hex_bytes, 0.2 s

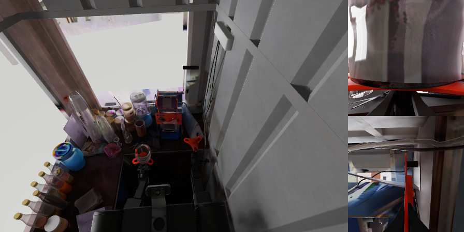R 151 1151 655, 14 0 99, -1 100 0, 3. L -264 1138 578, -1 -50 86, 100 8 6, 18. Camera 1188, -2 75 67, 100 3 0

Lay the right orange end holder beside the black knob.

8058368167F5806804FFF800800800800800800FFF
